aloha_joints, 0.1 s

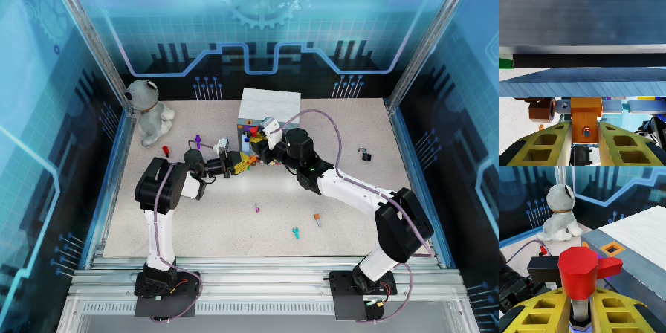R joints 37 94 62 18 -9 -3, 388 28 248, 66 71 -24, 74 -68 0, 12. L joints -14 122 47 79 64 -93, 379 55 131, 21 -98 1, -1 1 100, 19. Camera -151 34 984, 51 1 -86, 0 -100 -1
[-0.239, 2.125, 0.815, 1.378, 1.112, -1.631, 0.20, 0.646, 1.640, 1.086, 0.309, -0.166, -0.054, 0.13]

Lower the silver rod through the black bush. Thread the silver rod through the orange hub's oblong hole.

[-0.238, 2.125, 0.813, 1.374, 1.116, -1.626, 0.00, 0.654, 1.656, 1.082, 0.307, -0.165, -0.055, 0.00]
